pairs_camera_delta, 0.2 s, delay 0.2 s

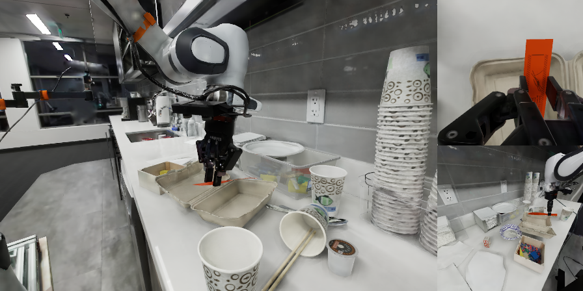R -14 82 519, -13 99 8, -70 -15 70, 27. Camera 316, -4 -97 -23

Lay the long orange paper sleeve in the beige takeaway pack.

position x=-1 y=+43 z=+8 rotation rx=-0.1 ry=+0.0 rz=+0.0 grip=-27
